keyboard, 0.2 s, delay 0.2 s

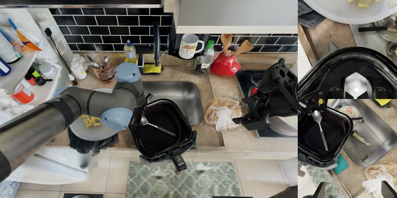R 288 443 232, -36 89 27, 60 0 80, 87. L -41 645 294, 9 100 -4, 36 1 93, 37. Camera 756, -1 84 53, 100 1 0

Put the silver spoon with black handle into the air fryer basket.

L> x37
